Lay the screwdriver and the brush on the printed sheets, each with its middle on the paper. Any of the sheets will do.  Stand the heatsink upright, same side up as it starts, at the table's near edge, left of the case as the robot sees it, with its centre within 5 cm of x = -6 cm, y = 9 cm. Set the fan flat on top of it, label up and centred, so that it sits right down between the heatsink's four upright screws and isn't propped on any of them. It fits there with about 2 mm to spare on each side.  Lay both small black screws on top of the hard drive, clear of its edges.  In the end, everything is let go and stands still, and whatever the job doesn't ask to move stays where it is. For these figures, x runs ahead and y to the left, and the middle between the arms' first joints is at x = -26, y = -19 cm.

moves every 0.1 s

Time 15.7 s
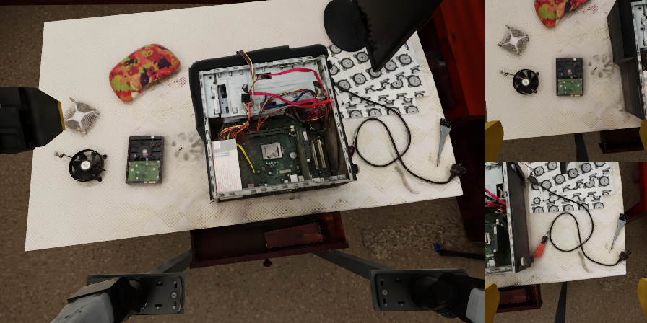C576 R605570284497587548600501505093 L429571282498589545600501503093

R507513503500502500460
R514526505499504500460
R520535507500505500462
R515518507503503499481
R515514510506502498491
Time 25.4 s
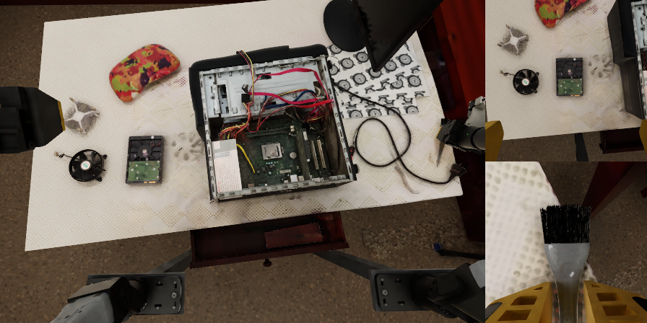C576 R655675314515591538593500463017 L429571282498589545600501503093

R496462509500497500490
R494445520500494500490
R494444538502492499490
R497446555506491497490
R496454557507491496490
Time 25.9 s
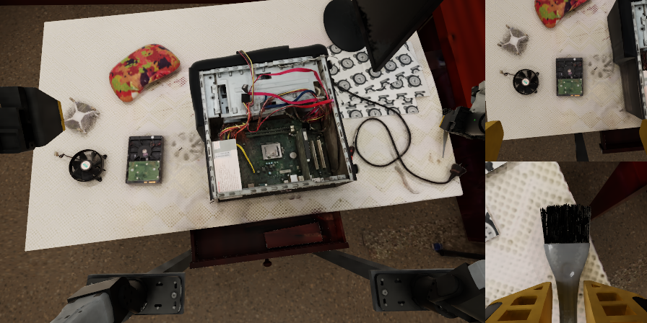C576 R652666321511593536595501469017 L429571282498589545600501503093

R493468552505491498490
R490482549502492499490
R489491546500493500490
R488494545500493500490
R489491546501493500490
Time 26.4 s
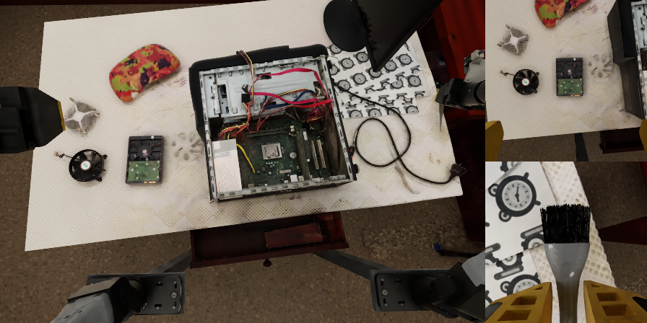C576 R648663340508592538597501478017 L429571282498589545600501503093

R490488548502493499490
R490488548502493499490
R489490547501493499490
R488492545501492500490
R489503535500493500490
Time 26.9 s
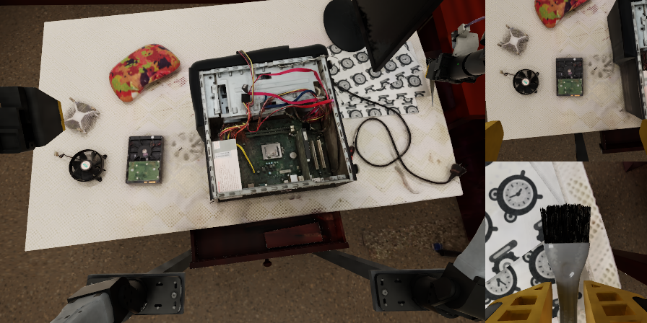C576 R644663360506591541599500485017 L429571282498589545600501503093

R491511523499494500490
R492516514499495500490
R495510510499495500490
R496504509501496500490
R498498509503496499490
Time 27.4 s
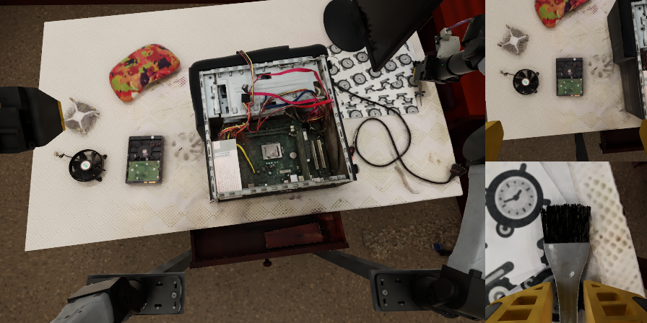C576 R642672363504593537599501487017 L429571282498589545600501503093

R498496508504497499490
R498498509504497499490
R499498510505497499490
R499497512505497499490
R499500511505497499490
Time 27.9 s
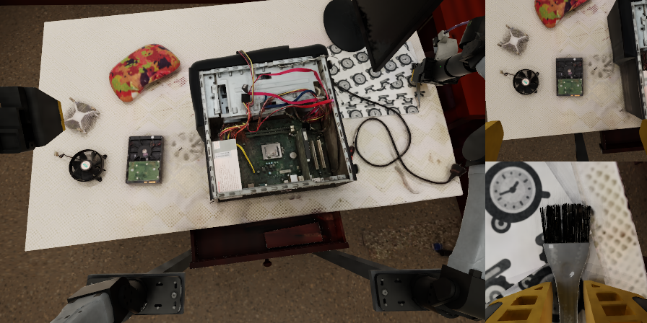C576 R642674362504593536599501487017 L429571282498589545600501503093

R499502511505497499490
R498503510505497499490
R498504509504497499490
R498504508503497499490
R497503507503497499490
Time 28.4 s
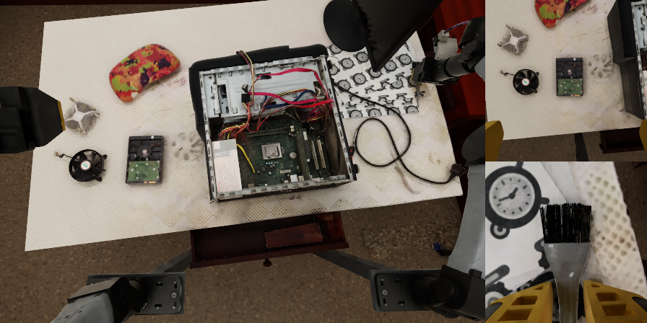C576 R643674363504592538599501487017 L429571282498589545600501503093

R497503507503497499490
R498503506503497500490
R497503507503497499490
R497503506503497500490
R498503505502497500490
R498503503
R497503501
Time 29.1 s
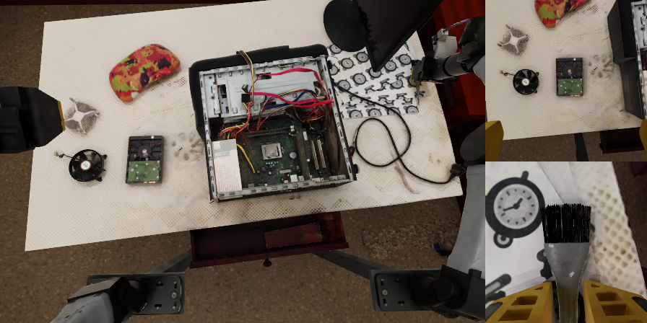C576 R643674365504591541599500490017 L429571282498589545600501503093

R498503499
R498503498
R498503498
R498503497
R498503496
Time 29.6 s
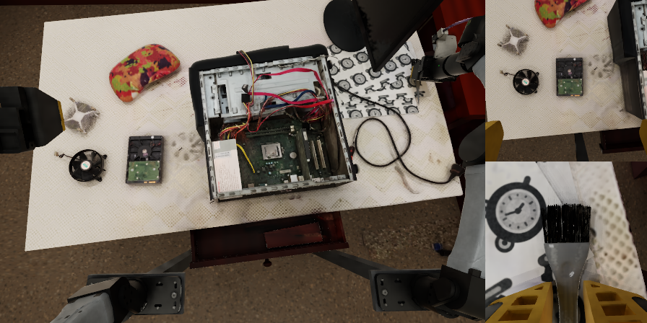C576 R643674366504591542600500490017 L429571282498589545600501503093

R498503496
R498502496
R498502496
R498502496498500501514
R498502497498500501513
R498500497499500500512
R502492501
R500475499500501500509
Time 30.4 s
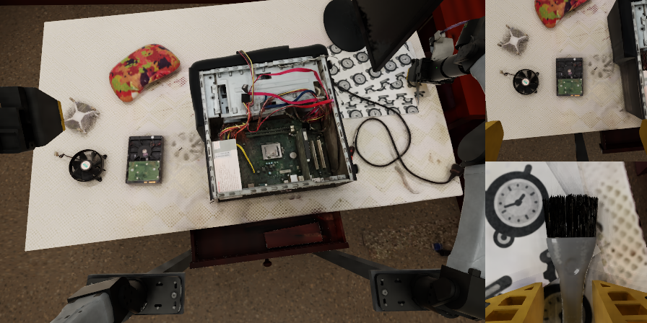C576 R642676365503591541600501491029 L429571282498589545600501503093

R500456498499502500509
R492439486496504504505
R485421477494507507500
R490423485498507505500
R500427503506506501500
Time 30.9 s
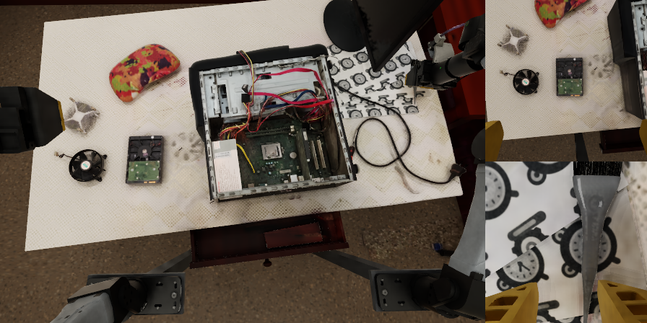C576 R635669355495596527599508488037 L429571282498589545600501503093

R499438501508506499500
R492449488505506500500
R486448483506507501500
R492442502512506498500
R493440507515506498500
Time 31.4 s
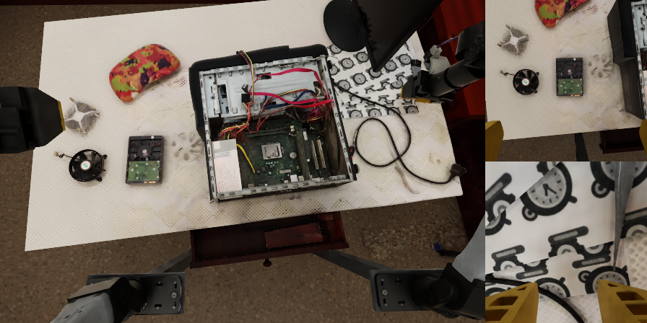C576 R627668341490598515598512484037 L429571282498589545600501503093

R493445505515507498500
R489451494512508499500
R493453502512507499500
R492454503513507499500
R491455501512507499500
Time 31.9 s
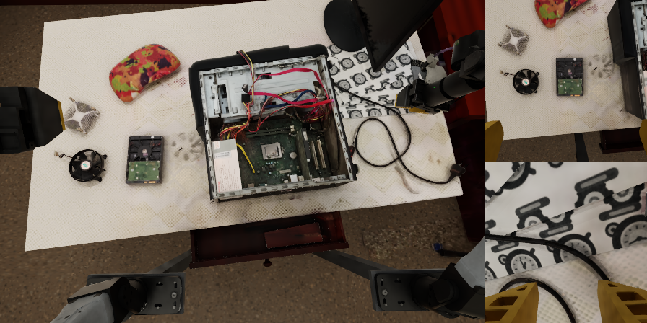C576 R619665331488598514597515479037 L429571282498589545600501503093

R486456492510507500500
R491456500511506500500
R490458500511507500500
R489461497511508500500
R484462490509508501500
